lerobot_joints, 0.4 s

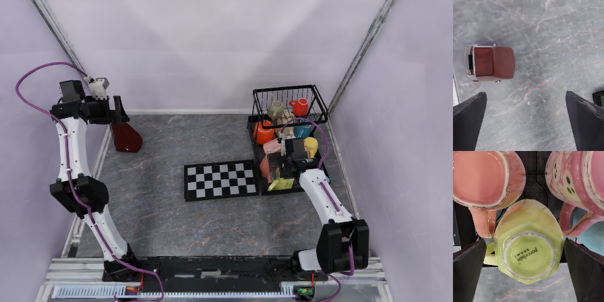R joints 6 84 63 -37 3 -1, 341 -272 123, 53 2 -85, 11 -99 5, 87. L joints 15 121 135 -62 23 11, 511 387 258, 69 -21 -69, -14 -98 16, 87. Camera -94 -40 981, 53 0 -85, 0 -100 0
{"right_j1.pos": 6.4, "right_j2.pos": 84.4, "right_j3.pos": 63.3, "right_j4.pos": -37.3, "right_j5.pos": 3.1, "right_j6.pos": -1.0, "right_grip.pos": 100, "left_j1.pos": 15.4, "left_j2.pos": 121.4, "left_j3.pos": 134.8, "left_j4.pos": -61.7, "left_j5.pos": 22.8, "left_j6.pos": 11.3, "left_grip.pos": 100}

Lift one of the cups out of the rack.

{"right_j1.pos": 6.3, "right_j2.pos": 84.4, "right_j3.pos": 63.3, "right_j4.pos": -36.9, "right_j5.pos": 3.6, "right_j6.pos": -1.1, "right_grip.pos": 62, "left_j1.pos": 15.0, "left_j2.pos": 111.0, "left_j3.pos": 122.5, "left_j4.pos": -59.7, "left_j5.pos": 34.2, "left_j6.pos": -0.6, "left_grip.pos": 100}
